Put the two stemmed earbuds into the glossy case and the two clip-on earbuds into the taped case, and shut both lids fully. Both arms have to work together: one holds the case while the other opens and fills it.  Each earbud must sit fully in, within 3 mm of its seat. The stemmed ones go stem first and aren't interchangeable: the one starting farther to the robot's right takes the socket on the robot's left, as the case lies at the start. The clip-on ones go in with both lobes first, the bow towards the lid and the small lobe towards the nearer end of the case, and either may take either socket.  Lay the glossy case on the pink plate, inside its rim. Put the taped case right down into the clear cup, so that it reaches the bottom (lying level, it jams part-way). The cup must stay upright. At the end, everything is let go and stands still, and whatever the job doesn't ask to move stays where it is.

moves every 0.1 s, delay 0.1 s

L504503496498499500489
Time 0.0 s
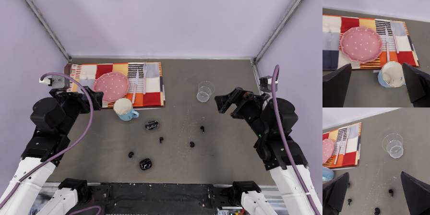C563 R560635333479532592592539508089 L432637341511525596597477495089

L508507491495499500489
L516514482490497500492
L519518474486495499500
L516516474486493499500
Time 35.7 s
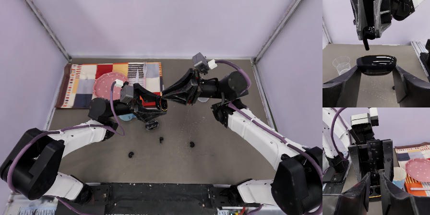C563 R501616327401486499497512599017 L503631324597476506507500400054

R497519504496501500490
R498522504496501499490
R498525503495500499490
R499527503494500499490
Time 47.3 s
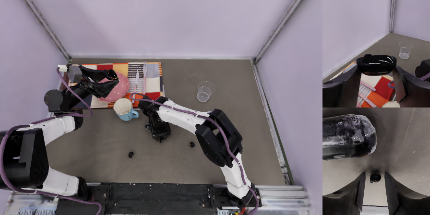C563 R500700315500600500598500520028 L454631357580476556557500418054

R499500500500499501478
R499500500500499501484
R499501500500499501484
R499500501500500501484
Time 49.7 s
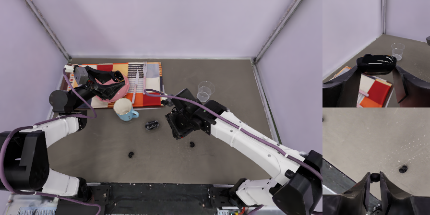C563 R513667310462590519577520561017 L461629353583475549551501414054

R502468501511485515490 L540506470498513500490
R501465501512485516490 L543506468498514500490
R500463502512485516490 L543506467498514500490
R499464502512484516490 L541506468498514501490
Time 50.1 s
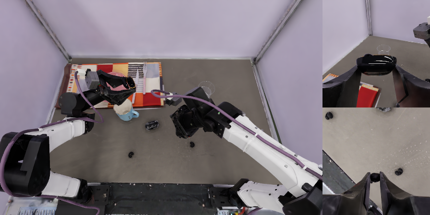C563 R516660310449583521566522572017 L474629345590475537539501408054

R498465502512484516490 L541506468498514501490
R498465501512484516490 L540506469498514501490
R498465501512484516490 L540507470497513501490
R497462502513482517490 L541507471497513501490
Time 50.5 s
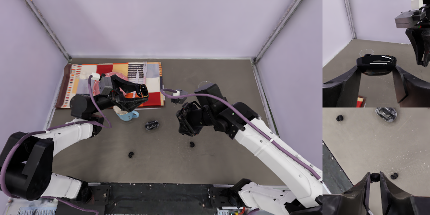C563 R518653311438575520554523581017 L487629336594475523524502403054

R496460503514481518490 L541507472497513501490
R495462502513483516490 L534507479498510502490
R493456503515481518490 L526507487498507502490
R493449504516480520490 L521509493497505502490
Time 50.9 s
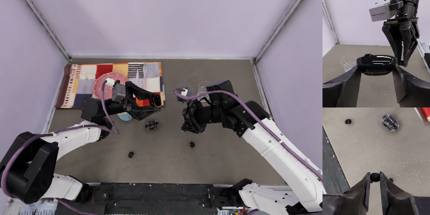C563 R519649312429568517542522588017 L498628326596475510511502401054

R493442507518478522490 L514511498496503502490
R493438507519477523490 L510512501496502502490
R492442505518475523490 L507512502496501502490
R492447503516475522490 L506510503496500502490
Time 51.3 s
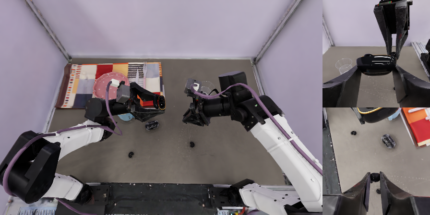C563 R519639316417554514526514596017 L501628324597475506507503400054

R492448503515475521490 L506509502497500502490
R492447502515475522490 L506509502497500502490
R491447501515475522490 L505509502497500501490
R491450499514476522490 L503507503
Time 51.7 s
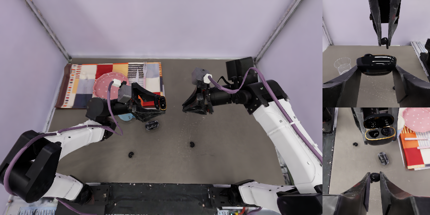C563 R517627321407536502502501600017 L502629324597476506506501400054

R484459494511479519490 L501503503
R477467490508483516490
R474476486505488512490 L499497501
R473480486503492510490 L499497500
